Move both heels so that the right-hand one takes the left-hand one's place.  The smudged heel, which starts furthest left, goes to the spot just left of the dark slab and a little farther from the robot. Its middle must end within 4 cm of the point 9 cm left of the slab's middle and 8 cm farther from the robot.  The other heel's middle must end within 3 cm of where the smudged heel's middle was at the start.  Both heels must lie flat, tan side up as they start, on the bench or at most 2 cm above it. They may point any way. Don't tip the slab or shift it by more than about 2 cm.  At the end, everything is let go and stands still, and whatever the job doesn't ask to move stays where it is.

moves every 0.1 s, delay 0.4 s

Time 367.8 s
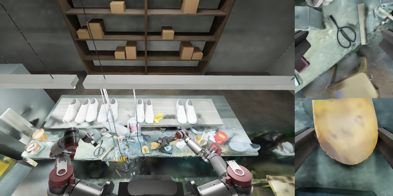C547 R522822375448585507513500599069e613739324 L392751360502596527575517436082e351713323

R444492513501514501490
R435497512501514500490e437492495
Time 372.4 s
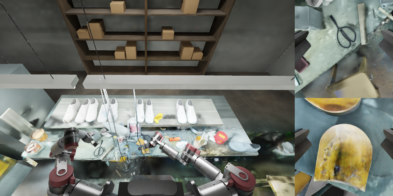C547 R495820372483594530593505538081e566727315 L392751360502596527575517436082e351713323

hold
hold
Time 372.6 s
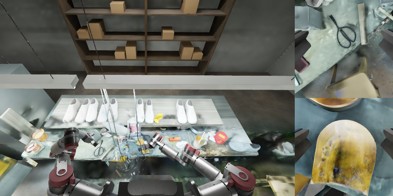C547 R494822372483594530593505538081e565727314 L392751360502596527575517436082e351713323

hold
R500500500500500500474
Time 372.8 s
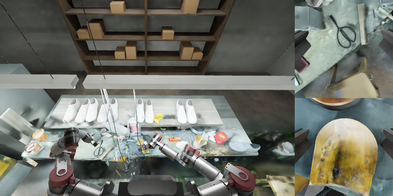C547 R494823372483594530593505538081e565727314 L392751360502596527575517436082e351713323

R500500500500500500474
R500500500500500500481
R500500500500500500487
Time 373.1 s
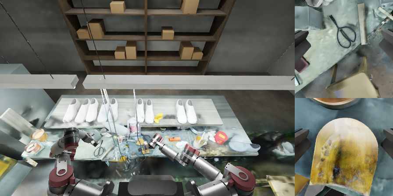C547 R494823371483594530593505538081e565727314 L392751360502596527575517436082e351713323

R500500500500500500487
R500500500500500500487
